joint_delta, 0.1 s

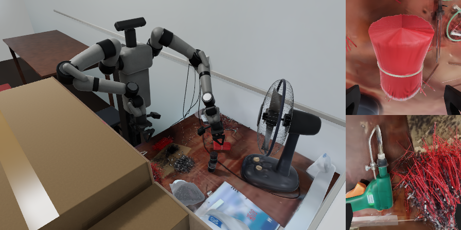R joints -54 74 -74 -141 -8 58 -57, 313 -192 179, 4 -2 -100, 100 -1 4, 89. L joints -54 34 -72 -79 -48 3 -62, 523 195 74, 26 26 -93, -69 72 1, 75. Camera 1103 -692 942, -61 55 -56, 67 74 0

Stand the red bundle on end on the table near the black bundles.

L523483512539488483524501
